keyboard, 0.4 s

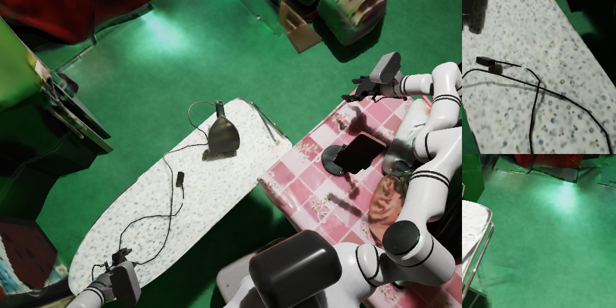R 400 1032 508, -45 82 35, 57 -3 82, 64. L -291 1021 -31, 12 91 40, 26 36 -90, 39. Camera 1211, 0 96 27, 100 0 0

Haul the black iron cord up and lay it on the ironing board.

L> d12 f10 w26 k1 q8 l3 x9
